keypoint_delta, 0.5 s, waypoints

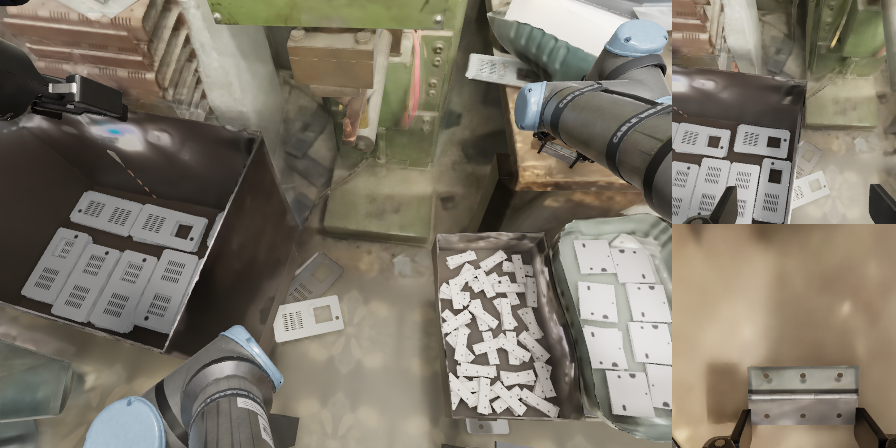R 439 766 538, 0 100 0, 79 0 -61, 71. L -339 346 347, 5 88 48, 99 1 -11, 87. Camera 771, -8 89 45, 100 9 0

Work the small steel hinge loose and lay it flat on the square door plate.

R500483499531499476468499525
